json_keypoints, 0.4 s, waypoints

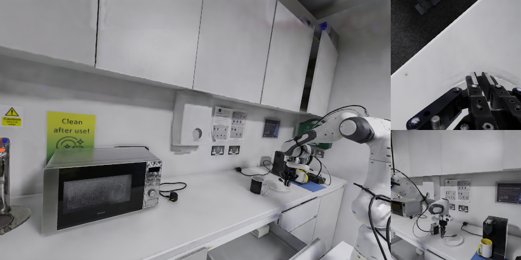R 477 -208 75, -6 7 -100, 60 80 2, 12. Camera -119 965 501, 86 -50 -10, -49 -86 12
{"arm": {"points": [484.7, -217.0, 194.0, 467.5, -220.9, 74.3, 486.8, -195.3, 74.9]}}

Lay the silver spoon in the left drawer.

{"arm": {"points": [483.4, -218.1, 195.5, 466.9, -218.1, 76.2, 479.1, -202.0, 76.2]}}
